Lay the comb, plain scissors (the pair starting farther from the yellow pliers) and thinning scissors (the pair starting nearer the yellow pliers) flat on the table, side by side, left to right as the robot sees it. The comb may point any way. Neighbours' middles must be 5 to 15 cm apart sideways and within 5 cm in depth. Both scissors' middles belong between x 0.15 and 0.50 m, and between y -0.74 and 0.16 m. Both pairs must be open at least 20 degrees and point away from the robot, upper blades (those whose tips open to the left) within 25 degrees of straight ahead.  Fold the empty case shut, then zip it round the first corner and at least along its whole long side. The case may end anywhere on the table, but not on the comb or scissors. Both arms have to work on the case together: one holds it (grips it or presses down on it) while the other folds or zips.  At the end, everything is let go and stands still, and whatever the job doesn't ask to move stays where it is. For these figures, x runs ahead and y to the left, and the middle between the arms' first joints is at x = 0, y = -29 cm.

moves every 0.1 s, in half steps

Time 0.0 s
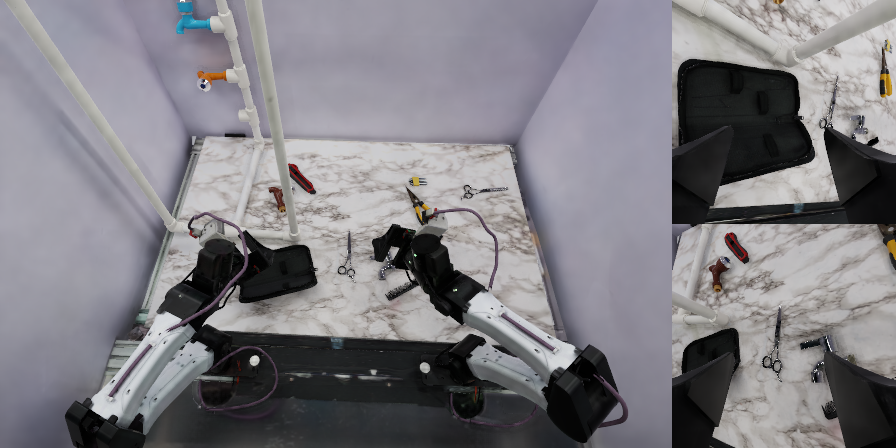C559 R531706367475540588589545506088 L446712360517557581581446521088

R486512501494504494487
R472522502489506491487
R462530504485510485478
R458524508485514485487
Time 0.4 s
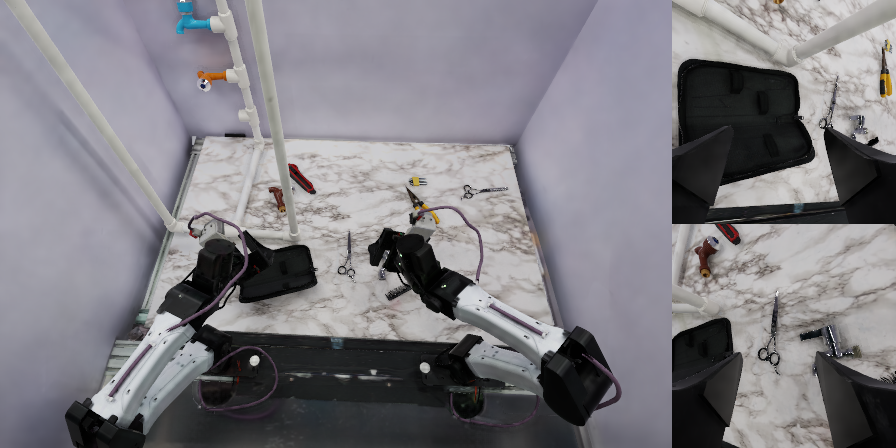C559 R527711366476546585592540504072 L446712360517557581581446521088

R467516514487520487480
R471516514489522489488
R475522512487522489481
R475524510487522487488
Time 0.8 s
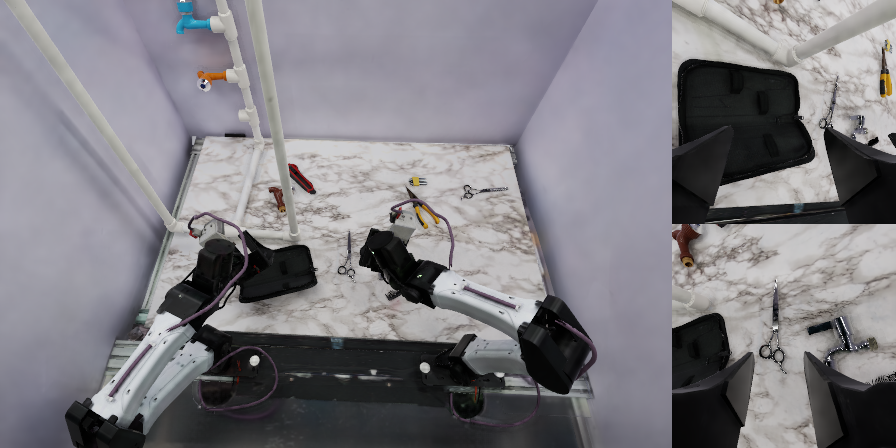C559 R519717367484556581595532496046 L446712360517557581581446521088

R475526510487522487484
R475526510487522487491
R474530508485522487488
R476532507485522487493
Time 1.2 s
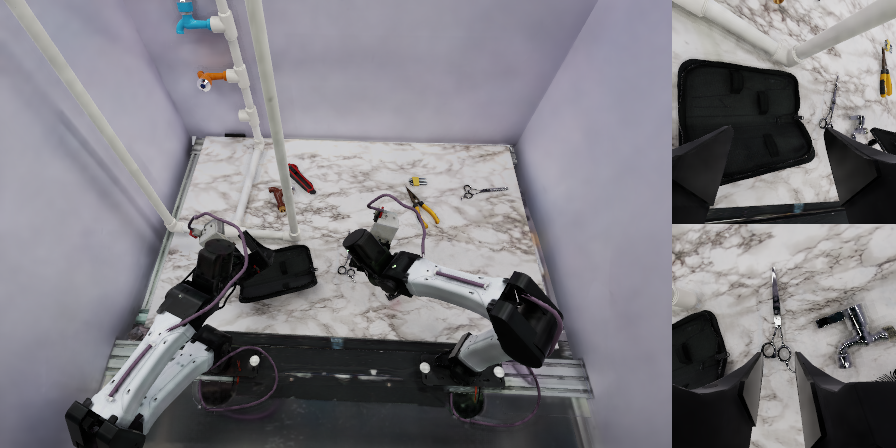C559 R512723368493564577596525488030 L446712360517557581581446521088

R476534505485522487491
R478536503485522485495
R480538503485520485494
R482540503485520485500
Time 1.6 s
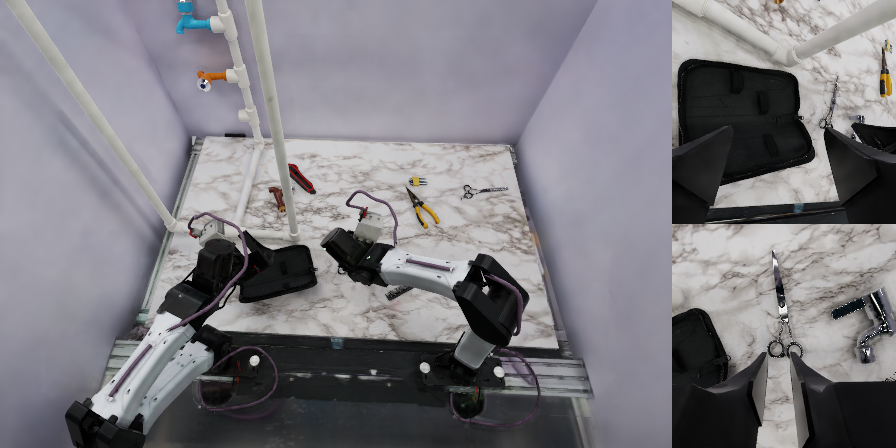C559 R506729369501571570596519479022 L446712360517557581581446521088

R488542501485520483500
R492540498487518483500
R498534498489516485500
R506528498493512486500
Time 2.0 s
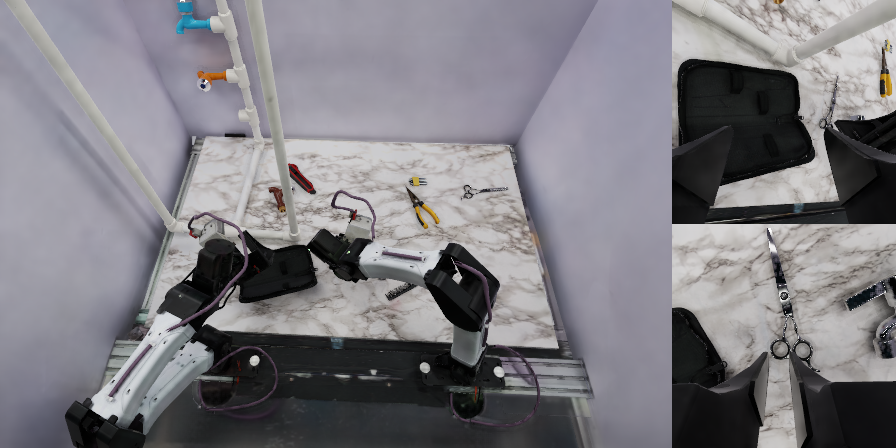C559 R502737369509577564595511472021 L446712360517557581581446521088

R512520497495510486500
R510516499497508488500
R508514500499506488500
R508514500499506490500
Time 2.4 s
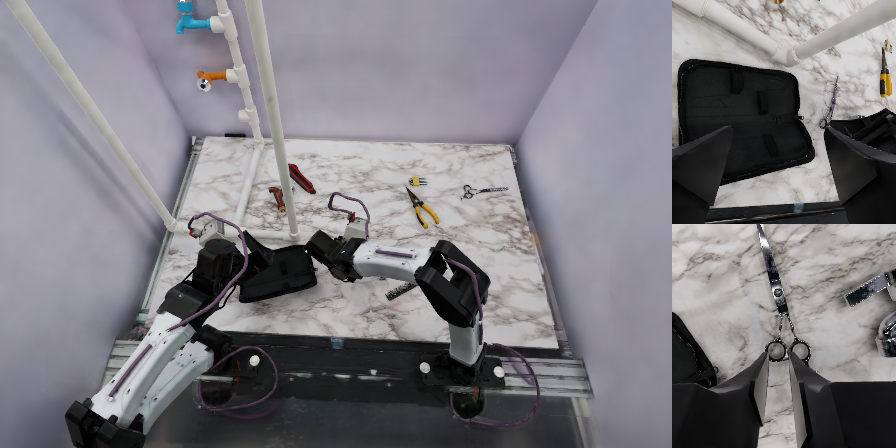C559 R502740368513578561595508470021 L446712360517557581581446521088

R508514500499504488500
R508512502499504488500
R506506504499504490500
R508502502502504492500
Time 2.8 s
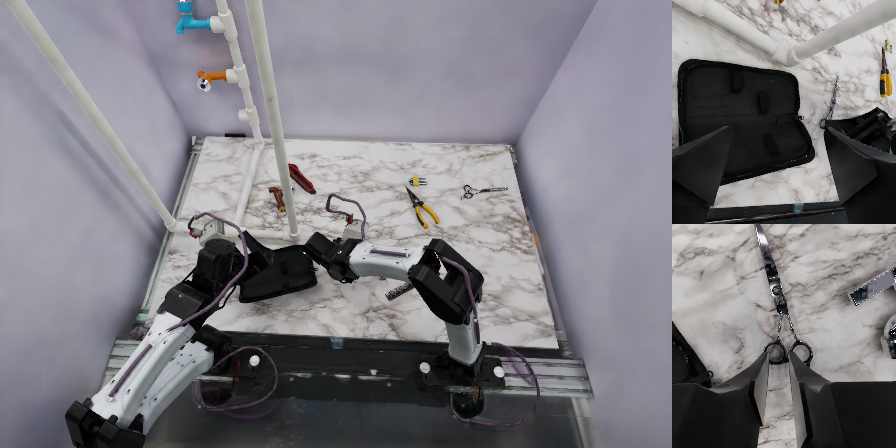C559 R502743368515579560595505470021 L446712360517557581581446521088

R508496502502504494500
R508496502502504494500
R508496502502504494500
R508496502502504494500
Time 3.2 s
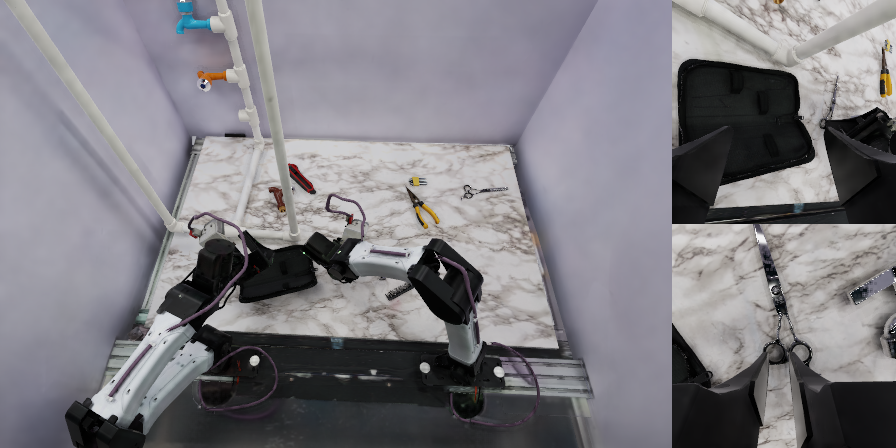C559 R502743368515579559595505469021 L446712360517557581581446521088

R506496502504502494500
R506498502504502494500
R506498502
R504498502
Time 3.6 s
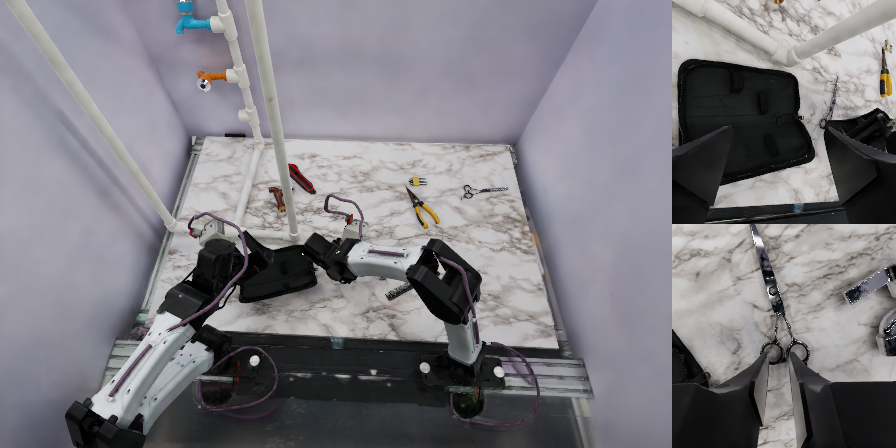C559 R503743368517578560595503468021 L446712360517557581581446521088

R502498504
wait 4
R500506500
R502512498498500498500
R502518498496500496500
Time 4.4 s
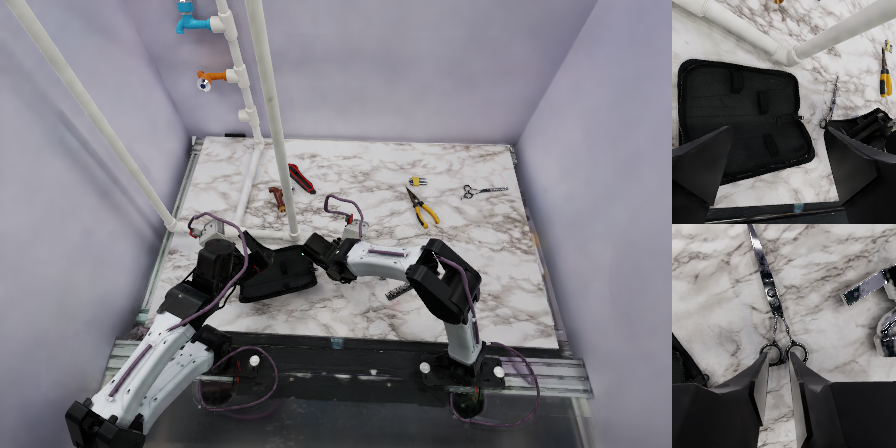C559 R503743368519578560595502468021 L446712360517557581581446521088

R504522496496500494500
R502520496
R502512496
R500506498
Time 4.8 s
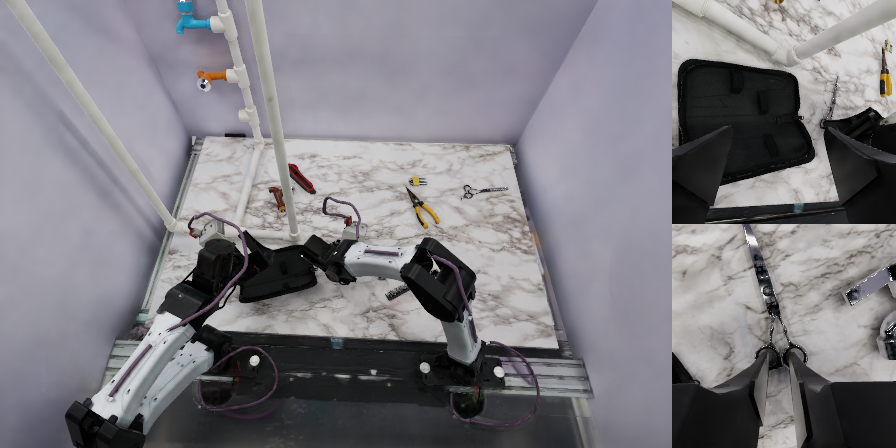C559 R504745368520578559595500468021 L446712360517557581581446521088

R500504498
hold
R500504498
R500504498
R500504498
R502504498
R502504496
R504504496
R504504496
R504504496
R504504498
R502502498
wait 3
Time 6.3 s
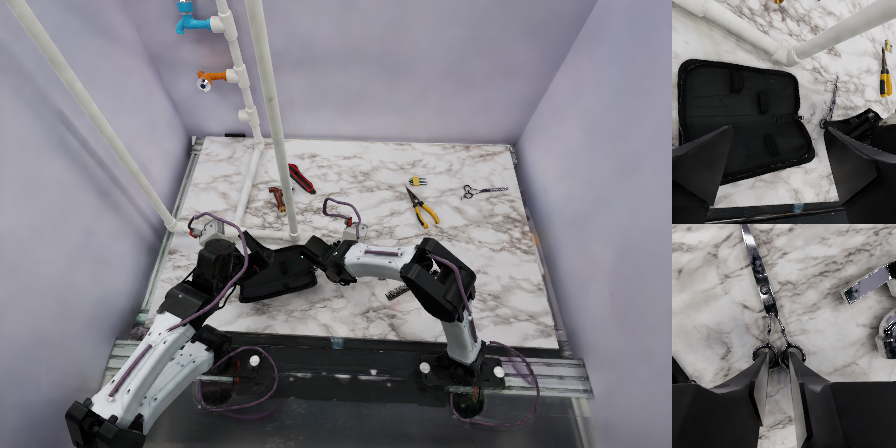C559 R504746368521578559595499468021 L446712360517557581581446521088

R500500500498500500478
R500500500498500500478
R500500500498500500488
R500500500498500500490
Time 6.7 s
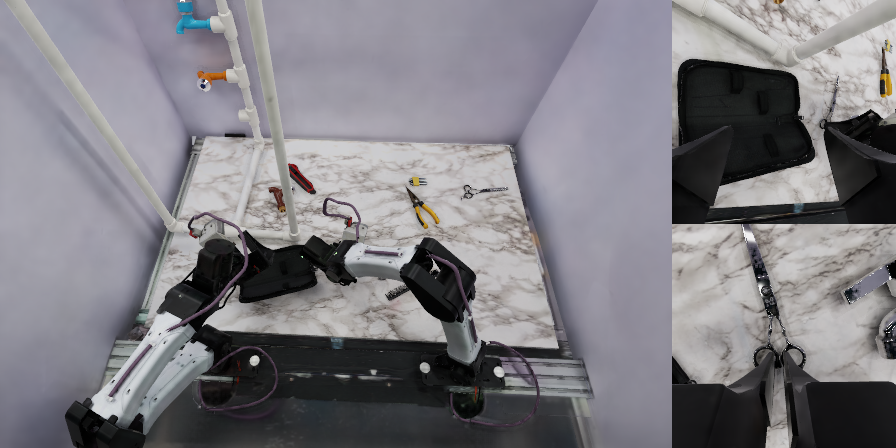C559 R504746368521578559595499468010 L446712360517557581581446521088

R498500500498500500490
R498500500498500500490
hold
hold
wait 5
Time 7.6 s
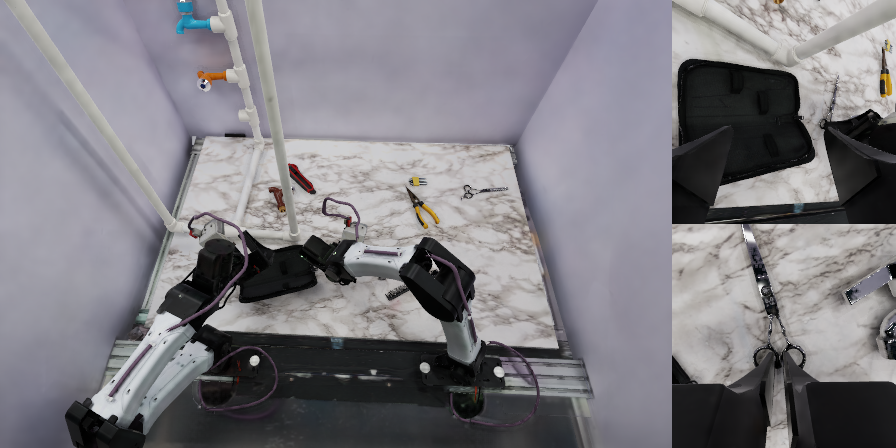C559 R504746368521578559595499468010 L446712360517557581581446521088

hold
R498488498
R498474500
R506456504
R515438509
R539432522504502502490
